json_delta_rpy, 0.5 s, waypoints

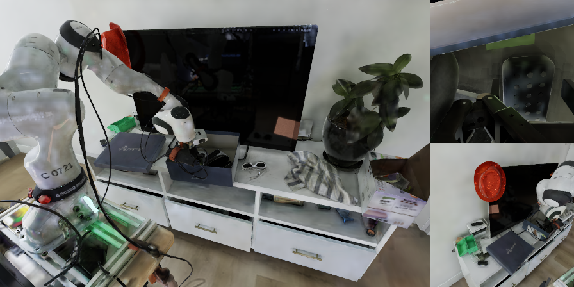R 476 -107 238, 24 12 -96, -7 99 11, 69. Camera -174 -631 906, 71 42 -56, 48 -88 -5

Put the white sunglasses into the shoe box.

{"arm": {"position": {"x": -0.3, "y": -26.9, "z": 143.2}, "rotation": {"roll": 0.6, "pitch": 0.9, "yaw": -2.8}, "grip": 0.80}}
